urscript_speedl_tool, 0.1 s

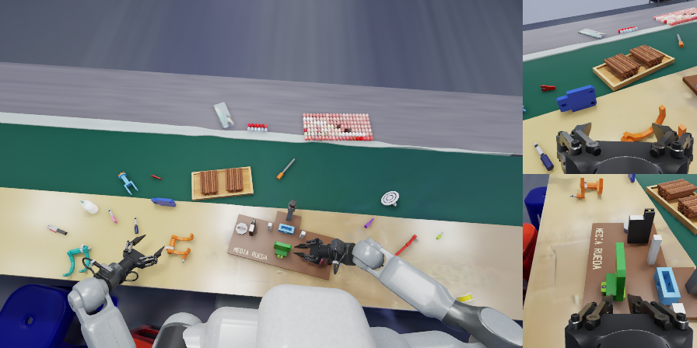R 149 1171 245, -68 71 18, 25 -1 97, 24. L -396 1115 265, 37 57 73, 88 3 -47, 89. Camera 1256, 1 90 45, 100 -1 0

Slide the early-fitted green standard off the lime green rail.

speedl(in_tool([0.000, -0.001, 0.083, 0.00, 0.00, 0.00]), a=5) # right
rq_move(190) # right
speedl(in_tool([0.000, 0.000, 0.000, 0.00, 0.00, 0.00]), a=5) # left
rq_move(0) # left
